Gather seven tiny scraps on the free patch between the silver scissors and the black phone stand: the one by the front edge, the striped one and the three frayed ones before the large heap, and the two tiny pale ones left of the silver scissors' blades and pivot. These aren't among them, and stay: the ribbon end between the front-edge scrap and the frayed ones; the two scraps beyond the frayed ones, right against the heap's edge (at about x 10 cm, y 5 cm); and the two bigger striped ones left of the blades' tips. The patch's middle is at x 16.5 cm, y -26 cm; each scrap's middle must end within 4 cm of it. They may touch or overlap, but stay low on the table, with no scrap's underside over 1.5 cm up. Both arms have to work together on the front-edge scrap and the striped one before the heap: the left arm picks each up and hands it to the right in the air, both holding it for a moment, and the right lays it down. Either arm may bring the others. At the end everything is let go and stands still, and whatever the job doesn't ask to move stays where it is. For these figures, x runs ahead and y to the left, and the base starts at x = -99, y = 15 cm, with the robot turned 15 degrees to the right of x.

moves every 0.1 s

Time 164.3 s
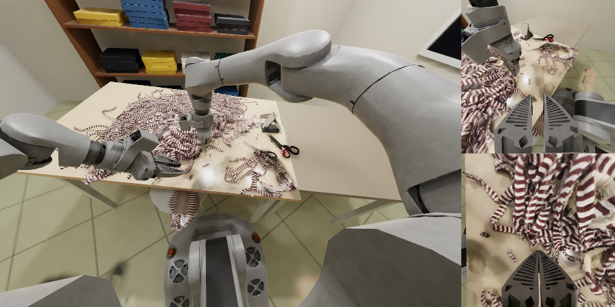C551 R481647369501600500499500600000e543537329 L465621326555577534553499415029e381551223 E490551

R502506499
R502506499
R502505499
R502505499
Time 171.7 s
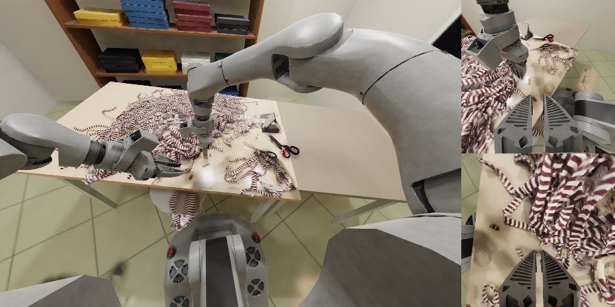C551 R483648363501600499487501599013e547531330 L465621326555577534553499415029e381551223 E490551

R501497501
R500492501
R500487500
R499485499
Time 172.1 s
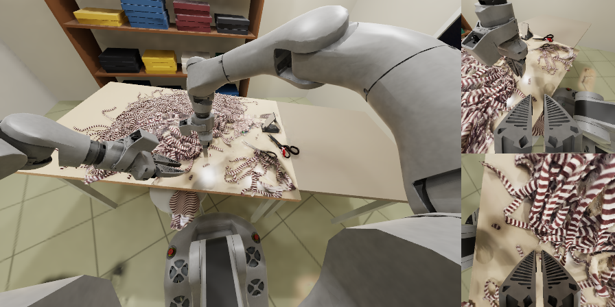C551 R483645363501600500487500599013e547528330 L465621326555577534553499415029e381551223 E490551

R499485498
R499485498
R500484499
R500490499
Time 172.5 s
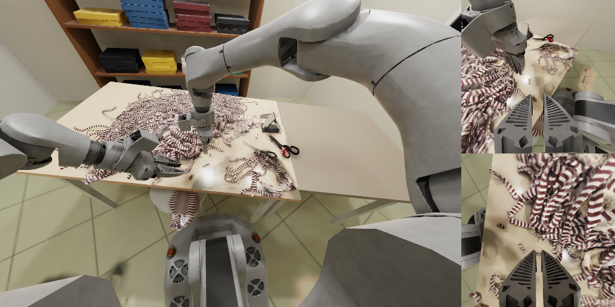C551 R483639364501600500487500599013e548525330 L465621326555577534553499415029e381551223 E490551

R499496498
R499500497
R499500498
R499500498
R499500498
hold
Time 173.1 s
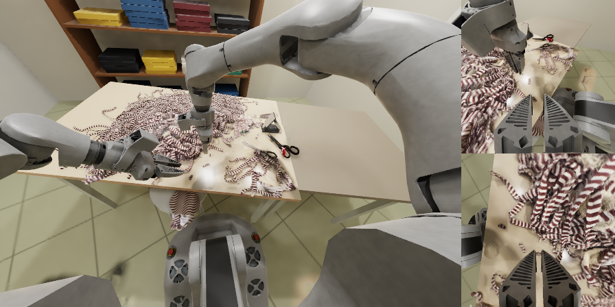C551 R483639363501600500487500599013e548524331 L465621326555577534553499415029e381551223 E490551

hold
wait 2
R506501506500503500500e504501501
R524505522499512500500e510503502
R550509543498524500500e519506503
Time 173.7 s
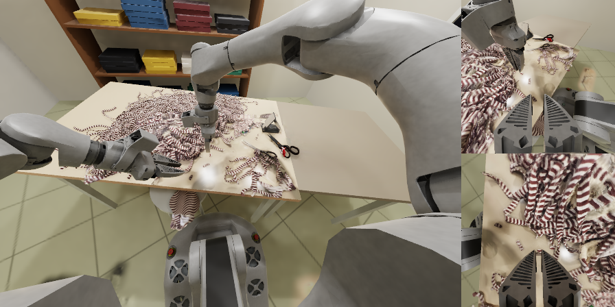C551 R489639368501600498499502600013e551525331 L465621326555577534553499416029e381551223 E490551

R574511559499534499500e527509504
R589509566500539500500e531511503
R600506566501541501500e534511502
R601501562503539502500e533510500
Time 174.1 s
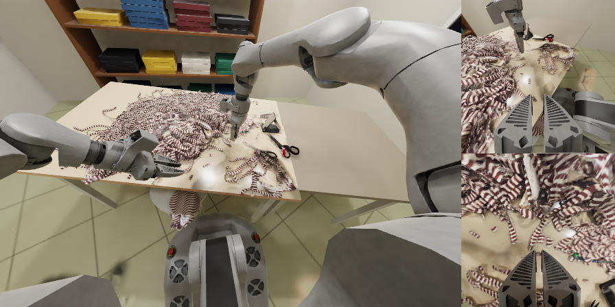C551 R524641393497600498551503586013e562528332 L465621326555577534553499415029e381551223 E490551

R594497553505534502500e530509499
R577495541505527501500e524507498
R553497523503517500500e514506499
R522500509501506499500e506503500
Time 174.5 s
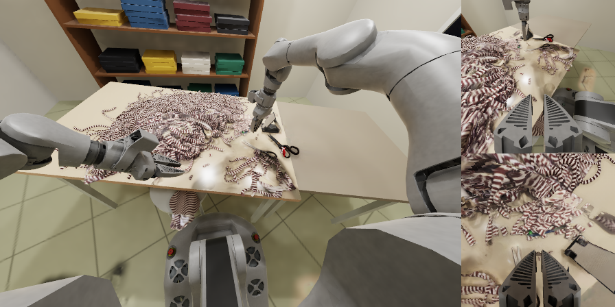C551 R549638408495600504576501565013e570530331 L465621326555577534553499415029e381551223 E490551

R507503501
R501503500
R502503499
R503503499
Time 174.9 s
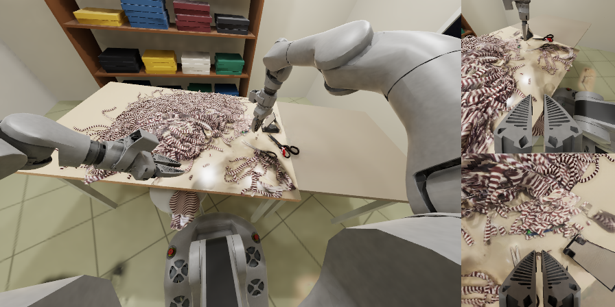C551 R549639408496600504576500565013e570530331 L465621326555577534553499415029e381551223 E490551

R503503500
R503502500
hold
hold
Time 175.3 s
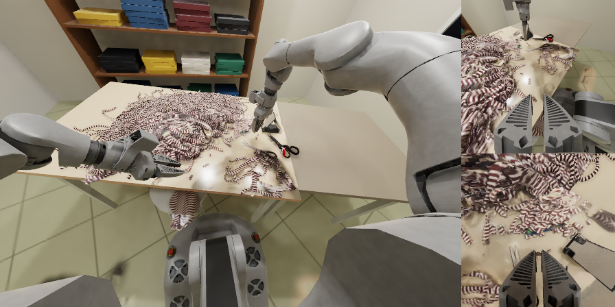C551 R550639408496600504576500565013e570531331 L465621326555577534553499415029e381551223 E490551

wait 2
R500505501
R499510501
R499513500e501507500
R500513500500500500500e502506500
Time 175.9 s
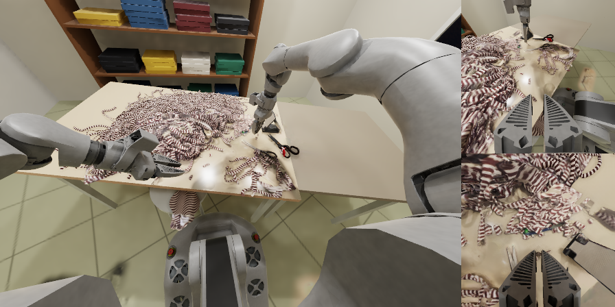C551 R551643408497600504576500565013e569533331 L465621326555577534553499415029e381551223 E490551

R497512501e502508499
R498513500e502510499
R497510500
R498508499e503506499
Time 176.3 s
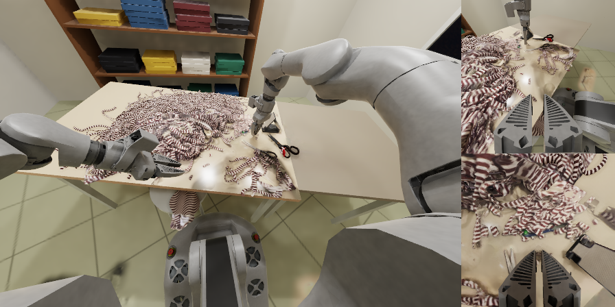C551 R550646408496600505576500565013e567536331 L465621326555577534553499415029e381551223 E490551

R499506499e504503500
R498504499e505502500
R498502499e505502500
R498502499e505502500
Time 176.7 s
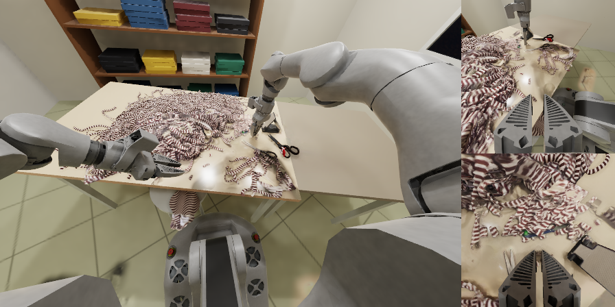C551 R550647408496600505576500565013e567537331 L465621326555577534553499415029e381551223 E490551

R501502499500500500514e505501500
R502502499500500500509e505500500
R502501498
hold
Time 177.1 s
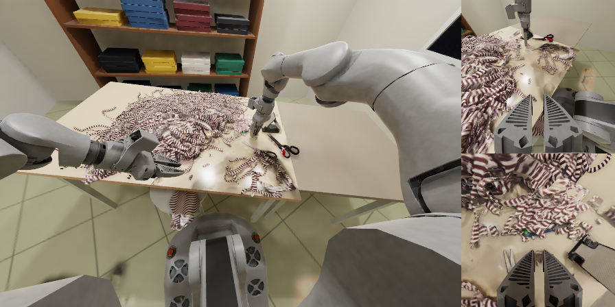C551 R550648408496600505576500565022e568537331 L465621326555577534553499415029e381551223 E490551

hold
hold
R499496501
R499493501
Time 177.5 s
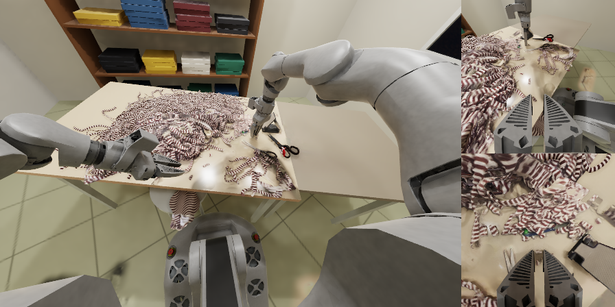C551 R550647408496600505576500565022e568536331 L465621326555577534553499415029e381551223 E490551

R499489502
R499486502
R499485501
R499484500
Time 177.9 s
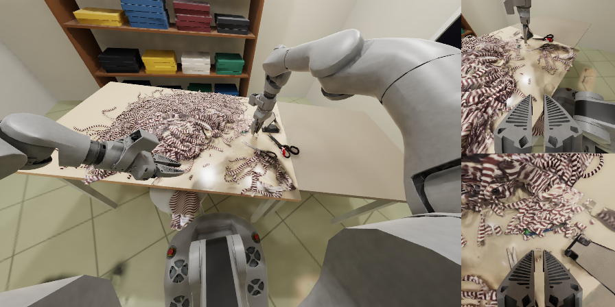C551 R550642408496600505576500565022e569532331 L465621326555577534553499415029e381551223 E490551

R499490501
R498490501
R497487500
R497490500500500501508
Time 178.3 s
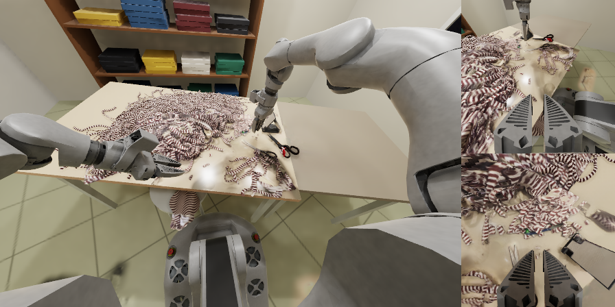C551 R551638408496600505576500565024e570529331 L465621326555577534553499415029e381551223 E490551

R497495501500500501508
R498499500500500501505
R498499500
R498499501
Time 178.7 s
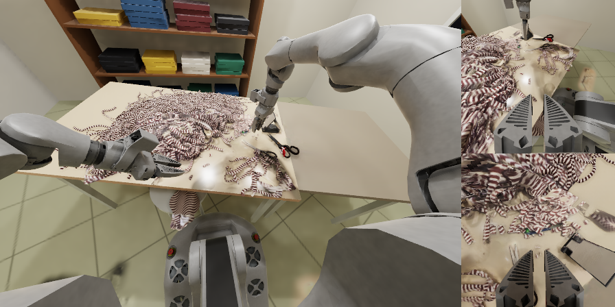C551 R551637408496600505576500565029e571528331 L465621326555577534553499415029e381551223 E490551

R496499501
R497500501
R498501500
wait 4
R482504492499496499500e493500501
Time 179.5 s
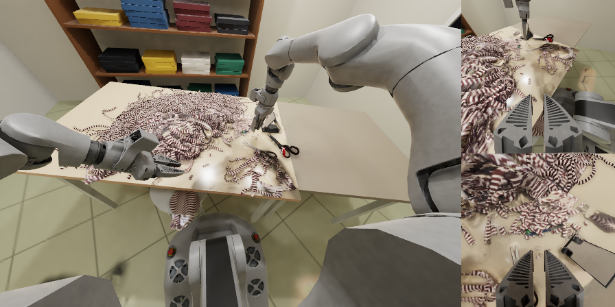C551 R549637408495600505576500566029e569528331 L465621326555577534553499415029e381551223 E490551

R436510471496486498500e475500502
R389513443494473496500e453501502
R361511418495462495500e440501498
R416508442498475496500e463501497
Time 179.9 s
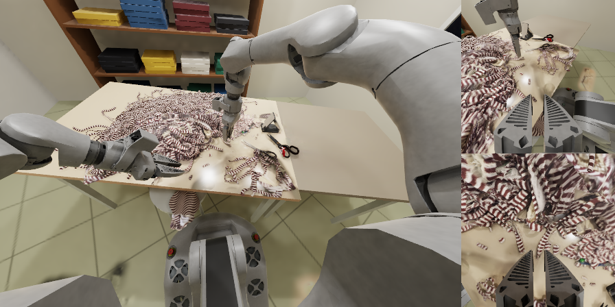C551 R505640386498600498547502588029e553528331 L464621326555577534554499416029e381551223 E490551

R425503440500476497500e465501494
R416496432501472497500e458501491
R430496438500476498500e464501491
R475500473501489498500e486501496
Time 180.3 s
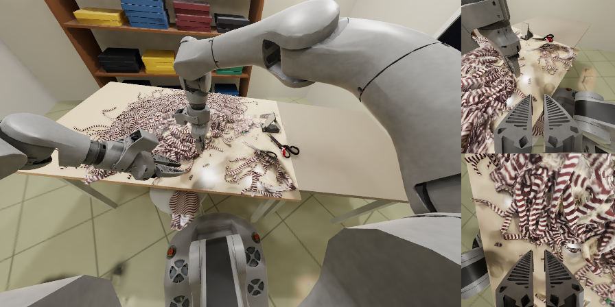C551 R478638364500600499518501598029e540528328 L465621326555577534554499416029e381551223 E490551

R498502495501497499500
R504502502
R504501502
R503501502
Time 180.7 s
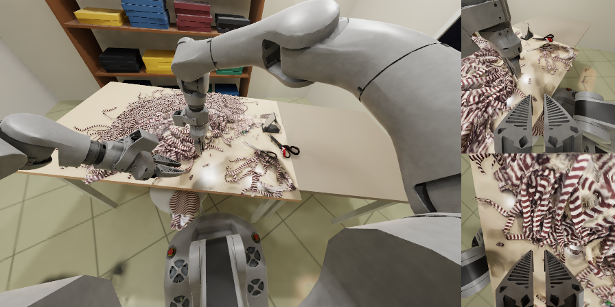C551 R477638363500600499516501599029e540528328 L465621326555577534553499415029e381551223 E490551

R502501502
R502501502
R501501501
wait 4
R501503500500500500470
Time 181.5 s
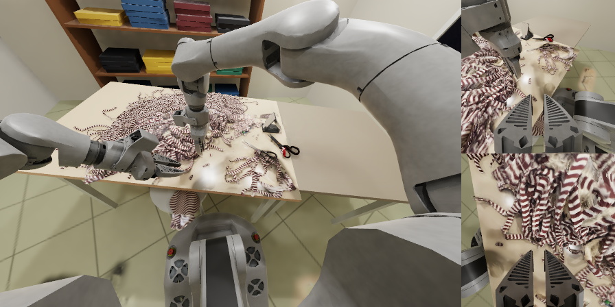C551 R478639363501600500516500599020e540528328 L465621326555577534553499415029e381551223 E490551

R503505501500501500470
R502508501500501500489
R500510499e497498500
R499511499e496497499
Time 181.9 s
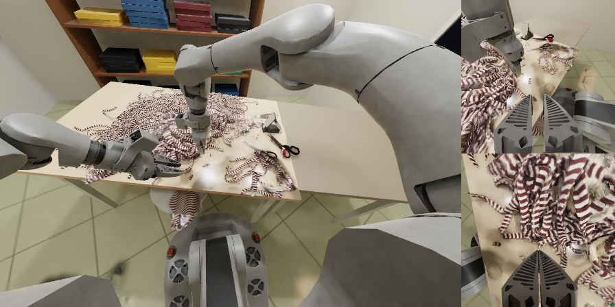C551 R479643363501600499518501598000e540529328 L465621326555577534553499415029e381551223 E490551

R497507503
R498508502
R500512500
R501512499
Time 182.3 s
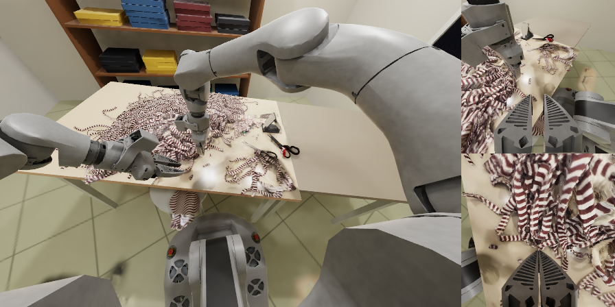C551 R478646363501600500517500598000e539530328 L465621326555577534553499415029e381551223 E490551

R501509500
R501507501e497498500
R501506501e497497500
R498501502
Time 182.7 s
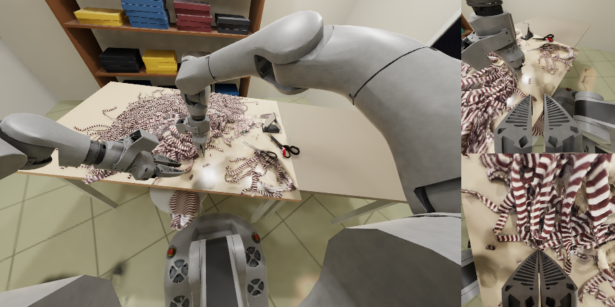C551 R479648363501600500517500599000e538531327 L465621326555577534553499415029e381551223 E490551

R499501502
R500502502
R500503501
R503503499
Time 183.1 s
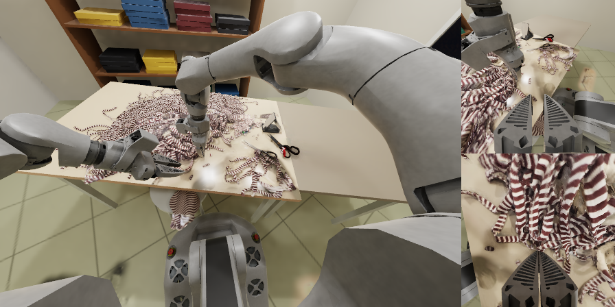C551 R478649364501600500517500599000e538531327 L465621326555577534553499415029e381551223 E490551

R506502497
R509501496
R510501495
R500500500500500500500 B500500500
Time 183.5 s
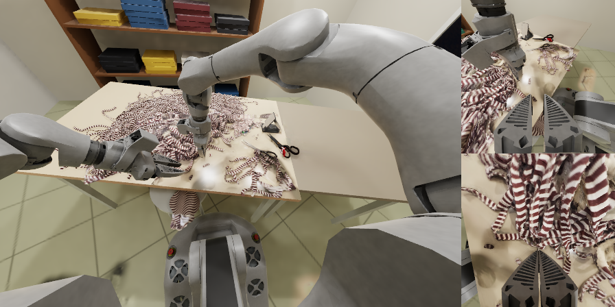C551 R479649363500600501517499599000e540530328 L465621326555577534553499415029e381551223 E490551

R500500500
R496501502
R497501501
Re498501500
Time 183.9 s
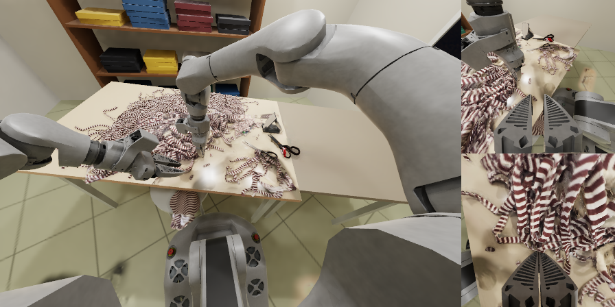C551 R478648364500600501517499599000e539530328 L465621326555577534553499415029e381551224 E490551

R502502500
R502502500
R502502500
R502501500
